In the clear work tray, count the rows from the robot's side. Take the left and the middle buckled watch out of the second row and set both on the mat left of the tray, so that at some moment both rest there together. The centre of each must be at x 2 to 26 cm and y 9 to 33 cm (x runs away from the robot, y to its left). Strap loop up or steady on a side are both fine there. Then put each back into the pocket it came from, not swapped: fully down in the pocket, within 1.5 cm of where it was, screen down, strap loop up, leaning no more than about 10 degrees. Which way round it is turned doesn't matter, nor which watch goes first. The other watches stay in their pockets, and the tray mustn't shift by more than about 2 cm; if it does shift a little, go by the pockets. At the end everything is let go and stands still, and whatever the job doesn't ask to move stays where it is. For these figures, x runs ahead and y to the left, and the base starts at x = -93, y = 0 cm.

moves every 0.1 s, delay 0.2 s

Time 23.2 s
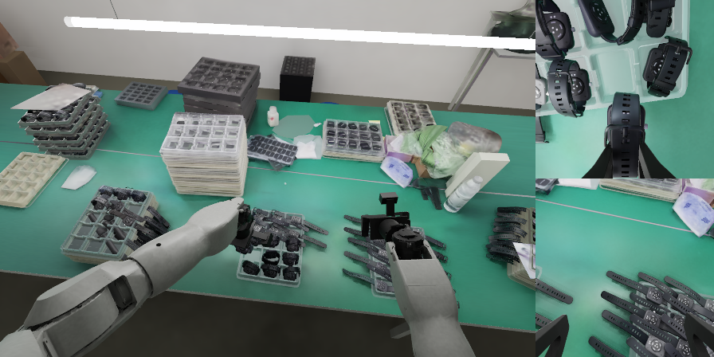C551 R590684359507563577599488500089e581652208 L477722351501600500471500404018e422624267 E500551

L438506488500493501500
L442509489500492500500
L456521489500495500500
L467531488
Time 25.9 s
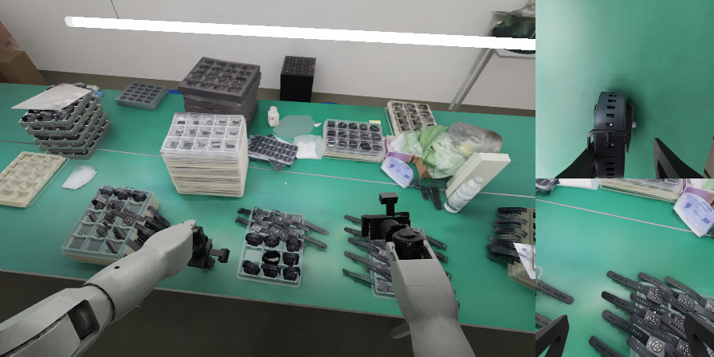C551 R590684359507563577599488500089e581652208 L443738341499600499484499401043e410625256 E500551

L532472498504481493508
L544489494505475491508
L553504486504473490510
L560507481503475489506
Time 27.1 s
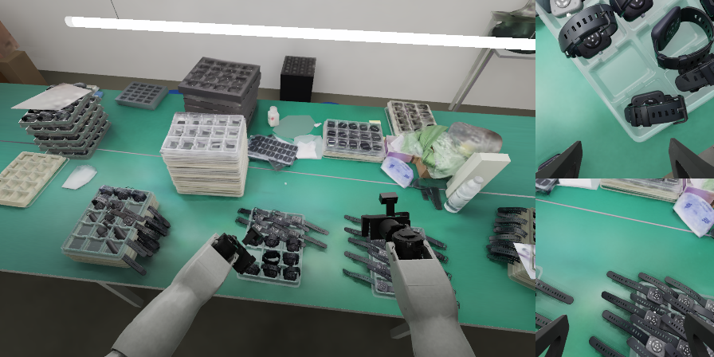C551 R590684359507563577599488500089e581652208 L481726340515595527572508431068e432645229 E500551

L558503493505468488506e602515458
L554508495504470488500e598509467
L545515499503476490500e579504481
L536522502501483493500e560501494
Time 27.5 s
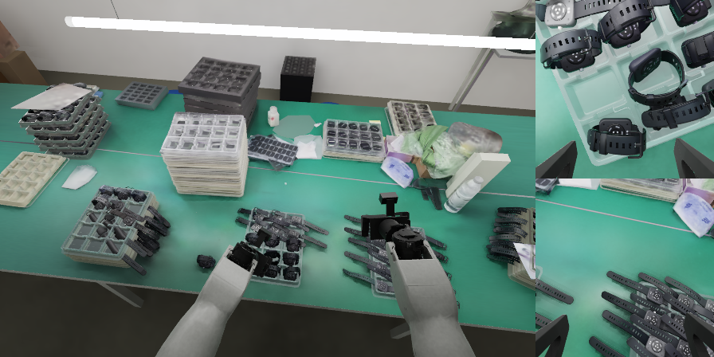C551 R590684359507563577599488500089e581652208 L493726340515592536586506450076e452651220 E500551

L526524500499490495500e539499501
L516517499499496497500
L503505503
L495501503
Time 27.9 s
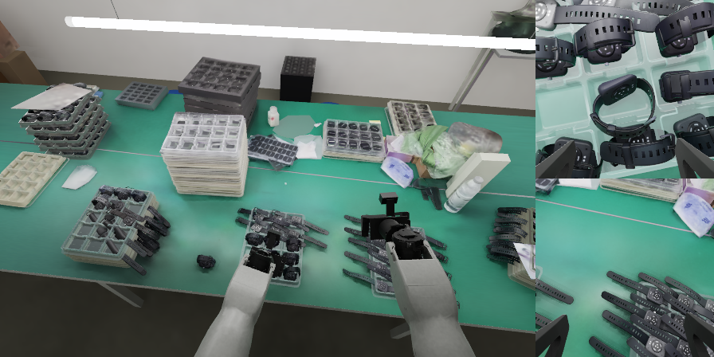C551 R590684359507563577599488500089e581652208 L505732340515590541594500465077e470651218 E500551

L497498503
L498498502
L498498502
L498498502
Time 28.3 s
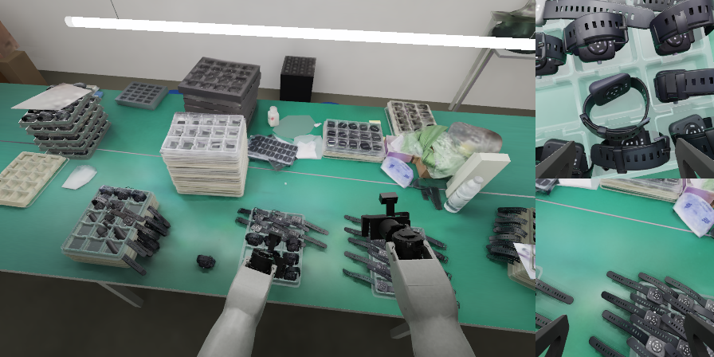C551 R590684359507563577599488500089e581652208 L505733340515590541594499466077e471651218 E500551

L499498502
L499498502
L499499502
L499499501
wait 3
L500505508498500501495
L501508515497499501495
L502506516497499501500
L505505513
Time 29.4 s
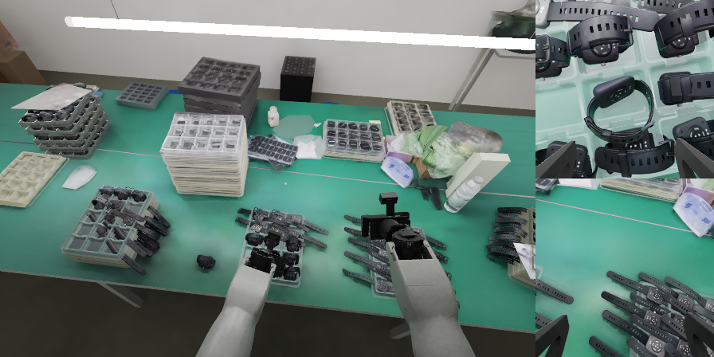C551 R590684359507563577599488500089e581652208 L504734342514591540594500466074e471651220 E500551

L506508508498500500500
L505509504
L505509502e497499510
L505508503e495499509
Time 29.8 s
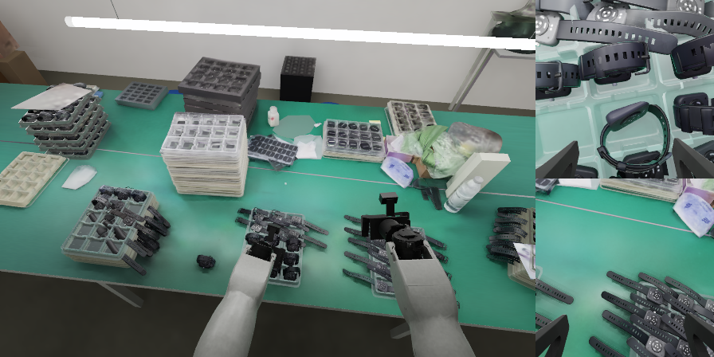C551 R590684359507563577599488500089e581652208 L503736348513591539595500467072e472650227 E500551

L503509501
L497507505
L499508503
L501509502
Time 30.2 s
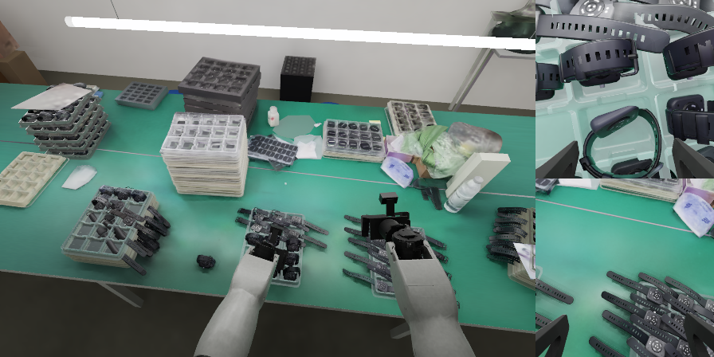C551 R590684359507563577599488500089e581652208 L506739348514592538594499467072e472650230 E500551

L502506500
L502502500
L503501499
L502501499
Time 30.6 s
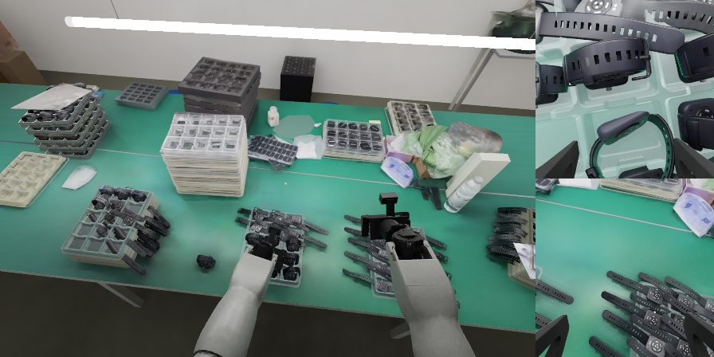C551 R590684359507563577599488500089e581652208 L504741349513592537594500467072e472649232 E500551

L503501499e497500502
L503501499
hold
L497501500
L497501500
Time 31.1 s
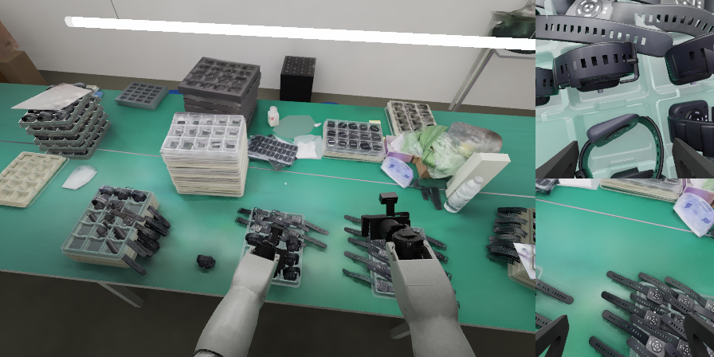C551 R590684359507563577599488500089e581652208 L506741349514592538594499467072e472649232 E500551

hold
hold
hold
hold
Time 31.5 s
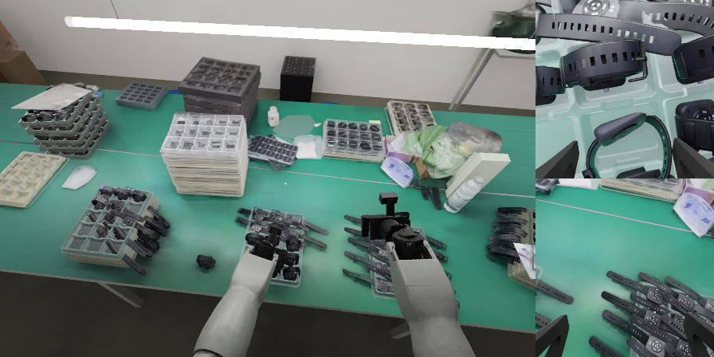C551 R590684359507563577599488500089e581652208 L505741349513592538595500467072e471649232 E500551

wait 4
L500500500500500500477
L500500500500500500477
L500500500500500500488
L500500500500500500494
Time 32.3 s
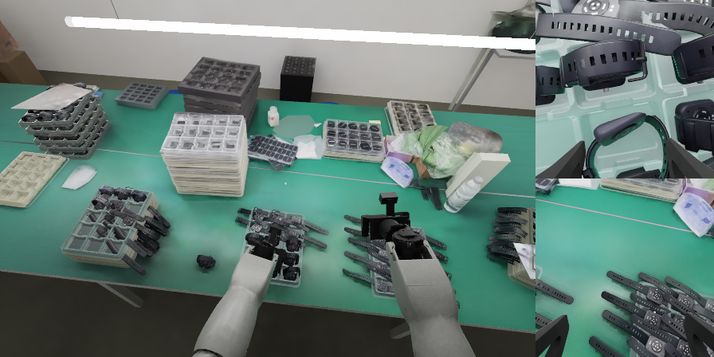C551 R590684359507563577599488500089e581652208 L505741349513592537595500467059e471649232 E500551

L501500500500500500494
L501500500500500500494
L501500500500500500504
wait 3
L500497500
L500494500
L500491501
L500490501
L500491503
L500495501
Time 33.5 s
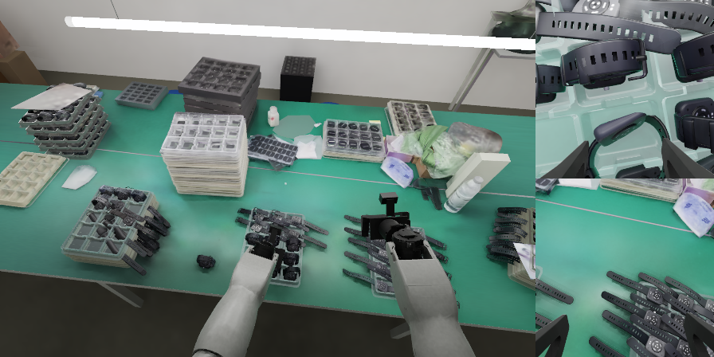C551 R590684359507563577599488500089e581652208 L505740349513592537595500467056e471649232 E500551

L499497500
L499497501
L499497502
L500498501
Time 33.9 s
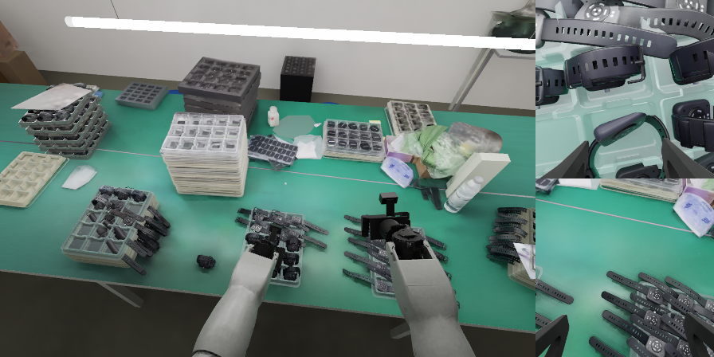C551 R590684359507563577599488500089e581652208 L505739349513592537595500467056e471649232 E500551

hold
hold
hold
hold
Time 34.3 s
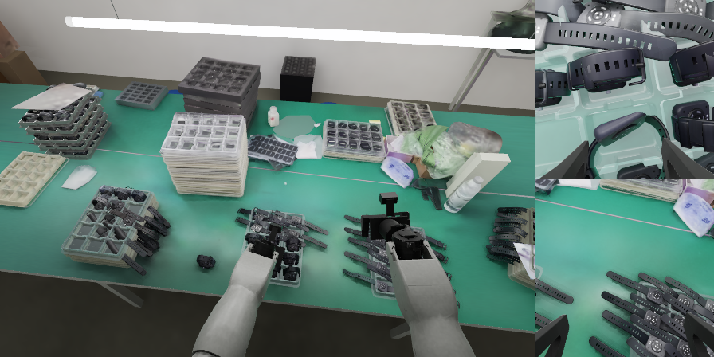C551 R590684359507563577599488500089e581652208 L505738350513592538594500467056e471649231 E500551

L500486501
L499473501
L488461502498501500500
L470464495494502501500
L477475502497502501500
L456486499493504503500e379471551
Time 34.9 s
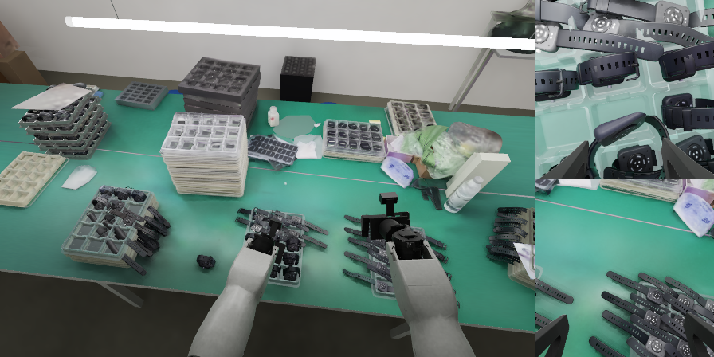C551 R590684359507563577599488500089e581652208 L505729348514593535594498467056e467650230 E500551

L433489497488506504500e365454565
L412493494483508505500e358437574
L394496491479509507500e357421581
L376499487476510508500e360407584
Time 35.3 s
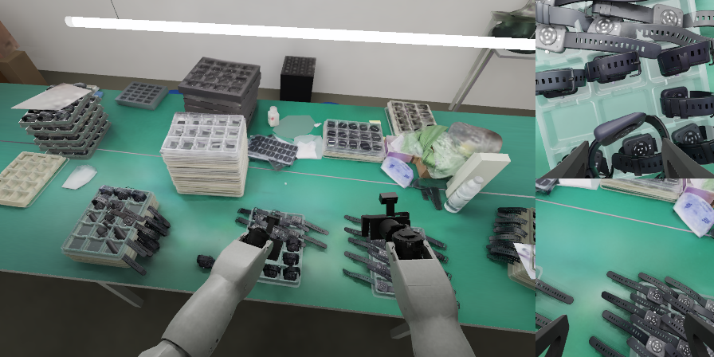C551 R590684359507563577599488500089e581652208 L502724348517594531593495463056e448647237 E500551

L360499486473510509500e366395586
L344500485471509510500e376385586
L330500484469509510500e388379584
L318501483466508511500e401377581
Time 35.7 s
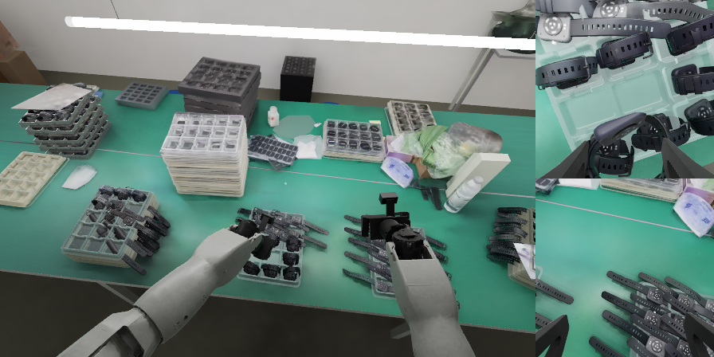C551 R590684359507563577599488500089e581652208 L495723347519596521588493453056e429637250 E500551

L302502482464508512500e412380574
L286500483462508513500e423385568
Re500499500 L294497486465506513500e432396557
R501504500e499495500 L279493486463506514500e441401549
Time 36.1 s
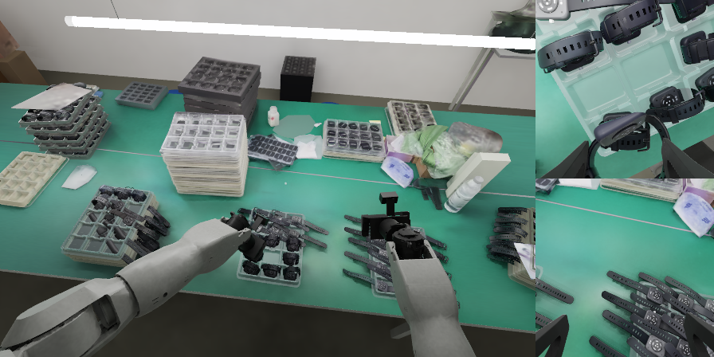C551 R590683359507563577599488500089e581652208 L488724345519598509583489445056e417625262 E500551

Re499493500 L290489491467504513500e449413538
R500496500e500493500 L287490494467504514500e463427533
R500496500e500493500 L291493495467505514500e479444529
Re500493500 L318505497474503513500e497470519
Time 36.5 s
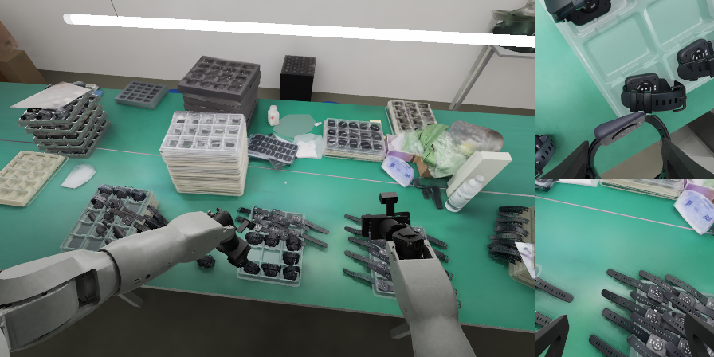C551 R589687361507564577599488500089e579654210 L471728342516598492578482440056e408616274 E500551

Re499493500 L355516497480501510500e515494512
Re499493500 L397523496486499508500e527510506
Re500493500 L438528494491499505500e536521502
Re500493500 L477527492495500502500e536523499
